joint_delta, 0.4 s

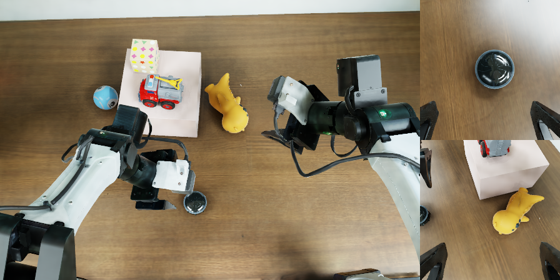R joints 6 81 69 -45 -37 -53, 333 -111 226, 36 64 -68, 91 -40 10, 76. L joints -14 91 53 -49 33 85, 237 95 84, -9 -54 -84, -99 17 0, 82. Camera 21 36 895, 37 -3 -93, -4 -100 1

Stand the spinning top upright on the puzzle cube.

R494499494487493486501 L492499470513514514501
